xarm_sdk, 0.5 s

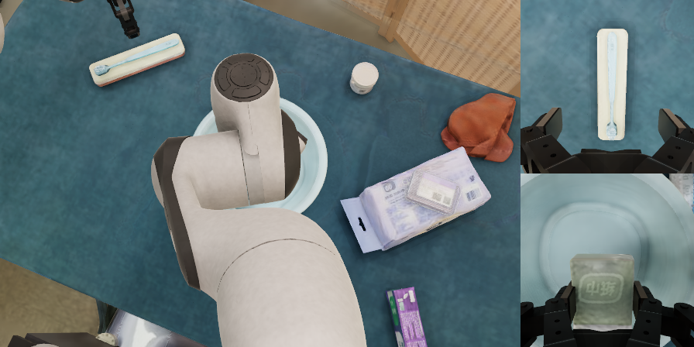R 497 49 137, 2 0 -100, -94 34 -2, 45. L 657 361 173, 0 1 -100, -70 -71 -1, 85. Camera 234 -77 1030, 26 11 -96, 38 -93 0
right.set_servo_cartesian([496.5, 48.7, 137.5, -178.9, 0.7, -109.8])
right.set_gripper_position(454)
left.set_servo_cartesian([656.8, 360.6, 173.1, -179.6, 0.2, -44.8])
left.set_gripper_position(847)

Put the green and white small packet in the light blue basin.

right.set_servo_cartesian([502.0, 51.7, 39.3, -178.5, 1.3, -109.3])
right.set_gripper_position(53)
left.set_servo_cartesian([656.8, 360.5, 173.1, -179.6, 0.2, -44.8])
left.set_gripper_position(849)
